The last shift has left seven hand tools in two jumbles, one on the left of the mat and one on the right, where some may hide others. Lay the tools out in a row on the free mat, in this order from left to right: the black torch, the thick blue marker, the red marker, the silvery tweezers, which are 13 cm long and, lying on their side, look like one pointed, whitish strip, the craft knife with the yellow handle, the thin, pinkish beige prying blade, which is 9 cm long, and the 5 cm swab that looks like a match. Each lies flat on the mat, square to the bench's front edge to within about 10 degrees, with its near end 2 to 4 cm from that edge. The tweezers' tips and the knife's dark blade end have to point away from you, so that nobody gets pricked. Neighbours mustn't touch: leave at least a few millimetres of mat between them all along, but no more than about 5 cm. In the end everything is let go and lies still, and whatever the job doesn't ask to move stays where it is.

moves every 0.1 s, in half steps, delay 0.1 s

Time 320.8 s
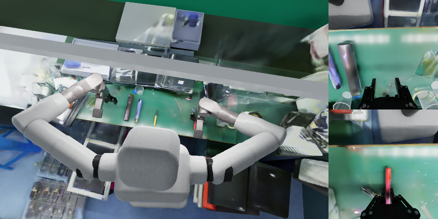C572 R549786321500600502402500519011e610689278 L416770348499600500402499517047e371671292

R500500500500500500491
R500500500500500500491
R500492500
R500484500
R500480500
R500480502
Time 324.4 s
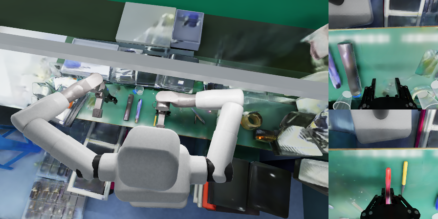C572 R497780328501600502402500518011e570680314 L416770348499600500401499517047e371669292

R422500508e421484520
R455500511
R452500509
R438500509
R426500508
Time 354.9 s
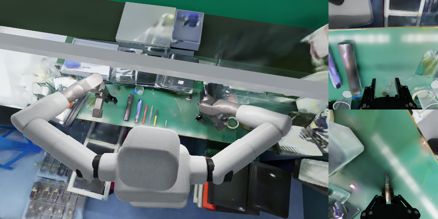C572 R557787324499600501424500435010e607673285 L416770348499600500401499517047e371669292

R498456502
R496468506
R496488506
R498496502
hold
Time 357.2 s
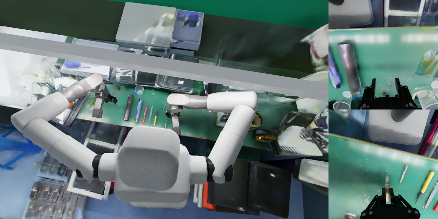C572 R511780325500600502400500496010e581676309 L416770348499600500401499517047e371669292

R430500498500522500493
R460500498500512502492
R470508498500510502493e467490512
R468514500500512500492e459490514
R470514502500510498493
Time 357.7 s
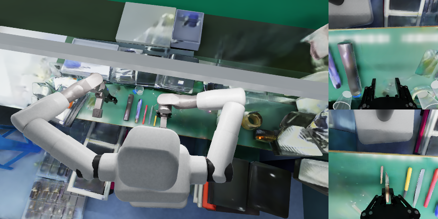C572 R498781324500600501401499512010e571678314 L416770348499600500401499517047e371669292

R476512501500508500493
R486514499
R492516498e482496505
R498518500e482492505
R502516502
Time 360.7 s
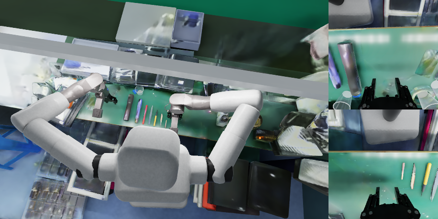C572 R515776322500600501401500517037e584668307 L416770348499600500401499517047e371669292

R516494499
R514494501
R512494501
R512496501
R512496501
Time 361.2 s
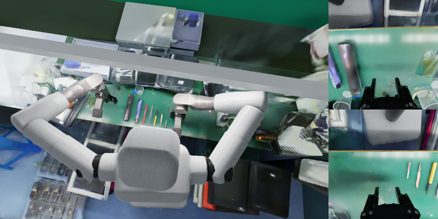C572 R519775322500600501401500517041e587666305 L416770348499600500401499517047e371669292

R508496502
R502498502
hold
hold
hold
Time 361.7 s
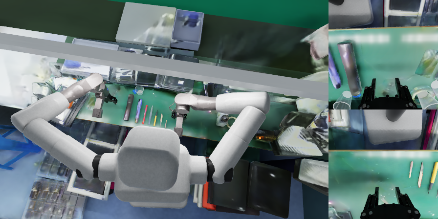C572 R521775322500600501401500517041e588666304 L416770348499600500401499517047e371669292

hold
hold
hold
hold
hold
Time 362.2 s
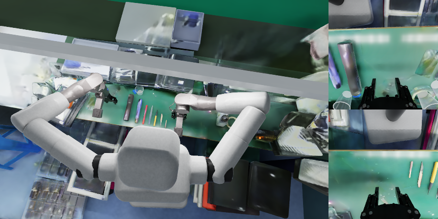C572 R521775322500600501401500517041e588666304 L416770348499600500401499517047e371669292

hold
hold
hold
hold
hold
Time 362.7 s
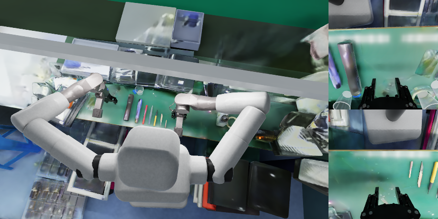C572 R521775322500600501401500517041e588666304 L416770348499600500401499517047e371669292

done
